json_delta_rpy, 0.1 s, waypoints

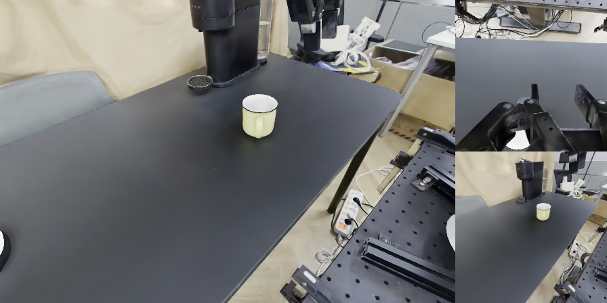R 339 55 292, -19 -11 -97, -9 99 -10, 44. Camera 165 389 396, 56 -48 -68, -67 -74 -3

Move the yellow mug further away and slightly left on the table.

{"arm": {"position": {"x": 43.3, "y": -31.0, "z": -42.3}, "rotation": {"roll": 1.8, "pitch": -1.6, "yaw": -0.1}}}
